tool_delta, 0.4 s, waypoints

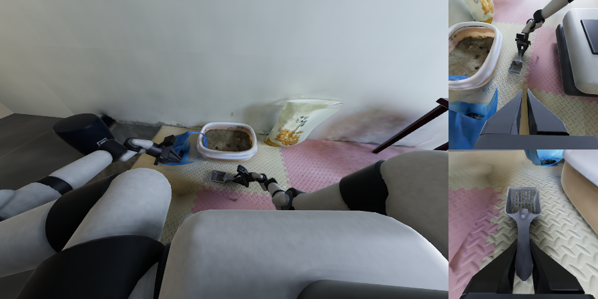R 77 728 427, -83 53 17, 20 0 98, 21. L -210 470 377, 73 68 6, 7 1 -100, 9. Base. Camera 753, 1 72 69, 100 -1 0

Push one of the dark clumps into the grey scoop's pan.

R508514484498500499479 L500500500500500500499 B500500500
